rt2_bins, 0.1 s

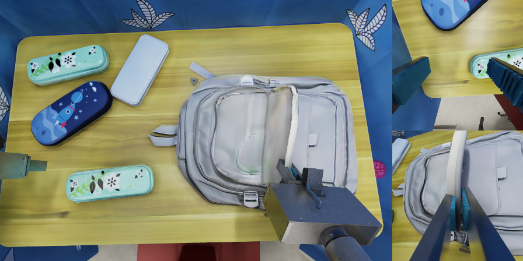R 379 -181 151, 61 11 -79, -4 -98 -17, 6. L 371 377 141, 2 -1 -100, -4 -100 1, 74. Camera 359 -13 654, 18 3 -98, 3 -100 -3

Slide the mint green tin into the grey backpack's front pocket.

0 129 127 128 128 127 128 255 128 128 128 128 128 128 0
